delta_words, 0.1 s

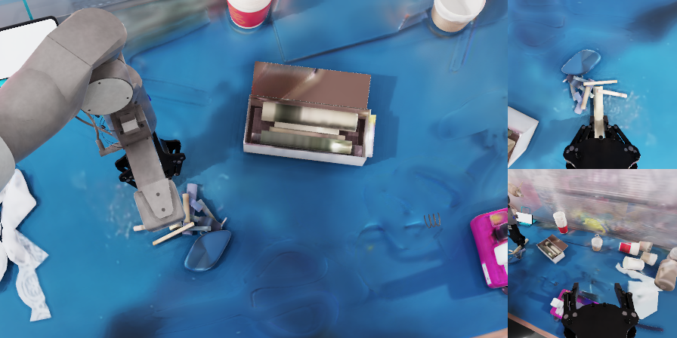R 447 711 185, -45 57 69, 84 1 54, 70. L -129 958 215, 11 95 -28, -93 0 -36, 16. Camera 973, 0 97 24, 100 0 0

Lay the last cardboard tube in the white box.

L left 1 up 2 away 4 tipaway 0 close 5
